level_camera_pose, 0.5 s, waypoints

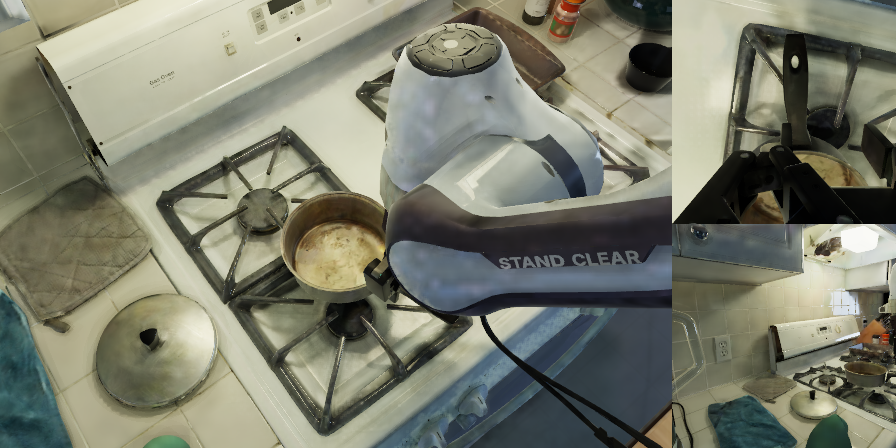R 84 634 334, 0 100 -2, -67 -2 -74, 55. Camera 763, 0 84 54, 100 0 0
R521658333500600498433498426055

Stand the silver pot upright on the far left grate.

R520658336500600500435500424055
